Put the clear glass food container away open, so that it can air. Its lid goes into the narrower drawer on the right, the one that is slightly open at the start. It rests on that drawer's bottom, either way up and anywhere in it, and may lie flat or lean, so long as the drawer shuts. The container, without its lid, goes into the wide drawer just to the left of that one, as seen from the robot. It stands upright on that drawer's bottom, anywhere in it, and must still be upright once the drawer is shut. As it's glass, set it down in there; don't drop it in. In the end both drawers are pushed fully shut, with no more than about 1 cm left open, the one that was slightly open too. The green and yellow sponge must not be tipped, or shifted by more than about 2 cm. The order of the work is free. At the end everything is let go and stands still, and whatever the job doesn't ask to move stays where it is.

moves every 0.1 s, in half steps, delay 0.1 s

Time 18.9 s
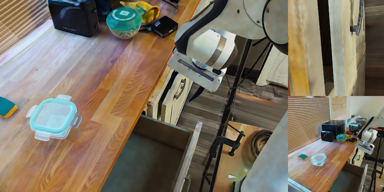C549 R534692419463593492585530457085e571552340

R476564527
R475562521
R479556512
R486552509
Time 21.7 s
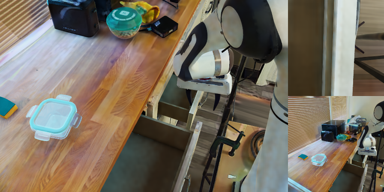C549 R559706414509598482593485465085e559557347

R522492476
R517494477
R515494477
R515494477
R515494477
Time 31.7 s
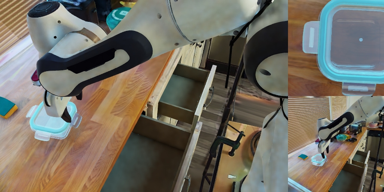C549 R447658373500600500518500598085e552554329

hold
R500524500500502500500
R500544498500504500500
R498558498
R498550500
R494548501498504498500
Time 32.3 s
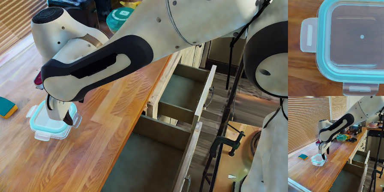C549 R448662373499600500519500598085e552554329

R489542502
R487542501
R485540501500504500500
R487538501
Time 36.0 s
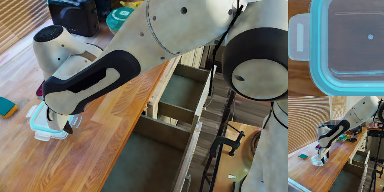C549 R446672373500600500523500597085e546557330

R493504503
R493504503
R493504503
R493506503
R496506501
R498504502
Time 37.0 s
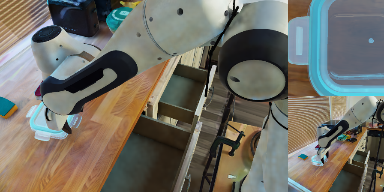C549 R445673373501600500523500597085e544558331

hold
R507500497
R513500497
R517500496
R517500496
R518500494
R518500494
R516498493
R515498495
R515498495
R513496495
R511494496
R507492497
R504492499
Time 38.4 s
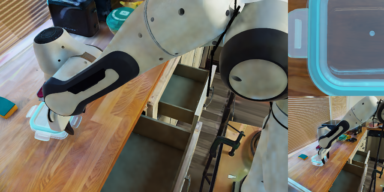C549 R447674372501600500523500597085e545557331

R500496500
hold
R495504503
R495504503
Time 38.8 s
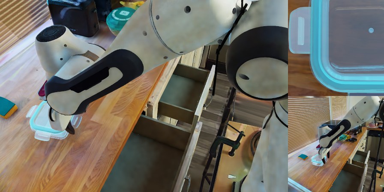C549 R448672372500600500523500597085e547556330

R497504503
R497504503
R497504503
R497504503
R497504503
R498504502
R497504503500500500492
R498504502500500500492
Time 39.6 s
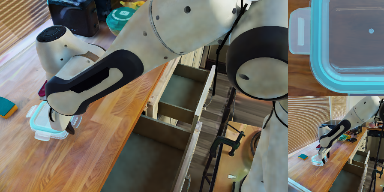C549 R447672372500600500523500597083e547556330

R498504502500500500485
R498504502500500500485
R498504502500500500485
R498502502500500500485
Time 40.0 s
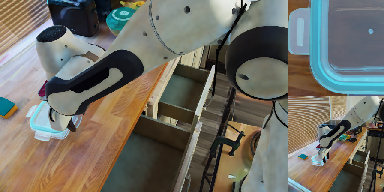C549 R447673372500600500523500597063e547556330

R498500502500500500485
R498498502500500500485
R498498500500500500485
R498498500500500500485
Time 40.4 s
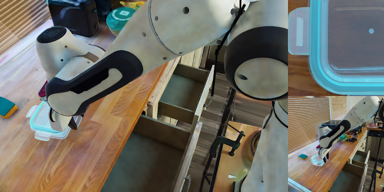C549 R447673372500600500523500597048e546557330

R498498500500500500492
R498498500500500500492
R489464502500500500492
R481432504
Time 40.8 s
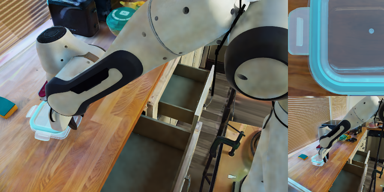C549 R447673372500600500523500597048e546557330

R474402507
R476382505
R481372502
R485370501
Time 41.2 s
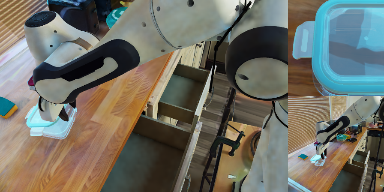C549 R442662374498600500522500597048e547556330

R492374498
R497380497
R516374493
R533366489
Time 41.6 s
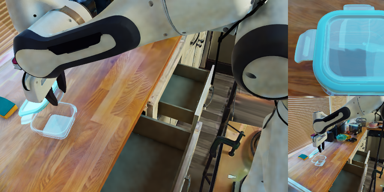C549 R438644375498600500522500598048e549555330

R535398489
R533432491
R526468493
R522490495501502494490
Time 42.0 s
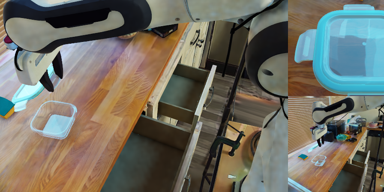C549 R440630374497600499522501598048e552554329

R519498496501502494490
R515496495
R511494496
R507494495
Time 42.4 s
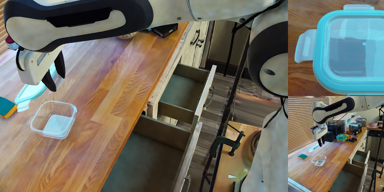C549 R441630374500600500522500598048e553554329

R505494495
R503494495
R503496495
hold
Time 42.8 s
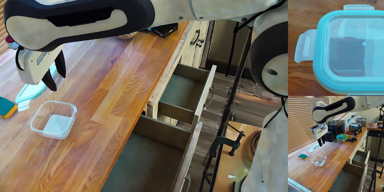C549 R442629374500600500523500597048e553554329

hold
R502504500
R502504502
hold
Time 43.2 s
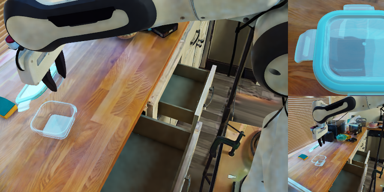C549 R442629373500600500523500597048e554553328

hold
hold
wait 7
R523502515500500498490
R549502529499502494490
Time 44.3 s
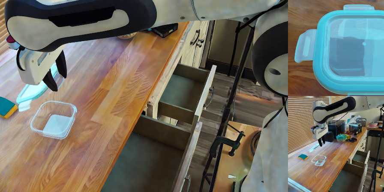C549 R443629374500600500523500597048e554553328

R575504541498502491490
R570502534496500491490
R579500534494500490490
R584500535494500489490
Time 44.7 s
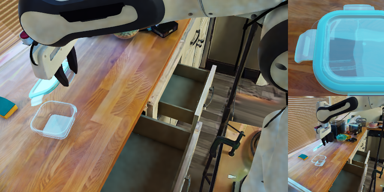C549 R450630379503600500526499597048e557552329

R592502539494500489490
R577502531494498490490
R579502532494498490490
R583500533494498489490
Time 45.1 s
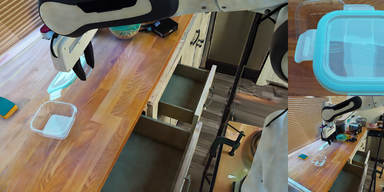C549 R461631386507600498527500596048e562551329

R590500538495500487490
R575500531496498491490
R577498531494498490490
R581498532494498490490
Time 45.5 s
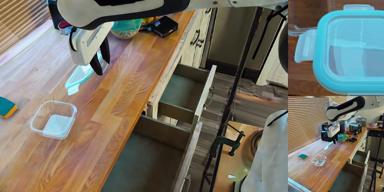C549 R472631392511599497528500596048e566551329

R590498536494500489490
R573498530496500491490
R575498531494500490490
R579498532494500489490
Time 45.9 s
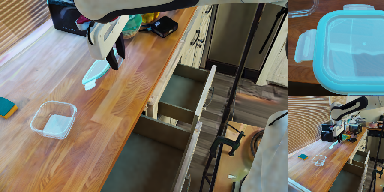C549 R483632397515599495530500595048e569550329

R588498538494500489490
R573496530494498490490
R575496531494498490490
R579496532494498490490
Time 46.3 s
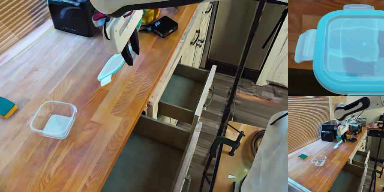C549 R494633403520598494531500595048e571550330

R586496535494500489490
R574496528494500490490
R575494531494500490490
R577494533494500490490
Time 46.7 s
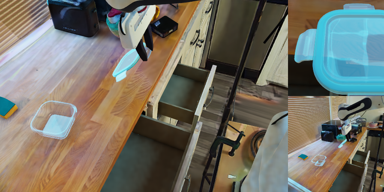C549 R504633409524597492532500595048e573550330

R586494537494500490490
R571494530493500492490
R573494530494500490490
R577494531494500490490
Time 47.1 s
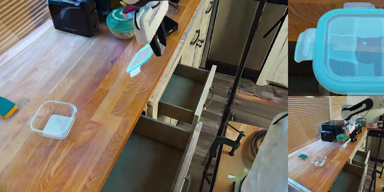C549 R515634415528596490534500594048e574550331

R584496537494500489490
R569496530494500490490
R571496532494500490490
R574496535492500490490
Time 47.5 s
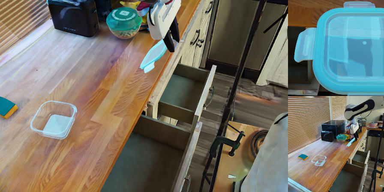C549 R526634421531594489535499594048e575550332

R581498540492500488490
R568498535492500490490
R569500540492500488490
R572502545493500486490
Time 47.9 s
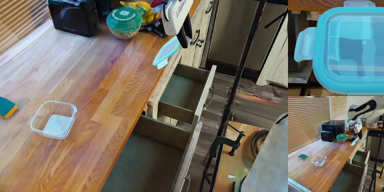C549 R537634425534593487536500593048e576550332

R579502550493502484490
R564502545493502486490
R565502549493502486490
R568504556493502486490
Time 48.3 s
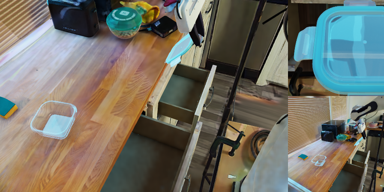C549 R548635430537592486537499593048e576550334

R573506561491502484490
R565530557493500486490
R554554551494500489490
R536560543496498491490
